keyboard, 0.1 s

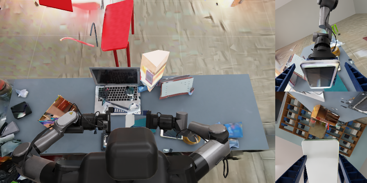R -25 1155 309, -98 14 12, -6 37 -93, 67. L -68 1069 277, 100 6 2, -1 39 -92, 101. Camera 1351, 0 92 39, 100 0 0

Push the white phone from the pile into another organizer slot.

R> x41 L> d1 x4
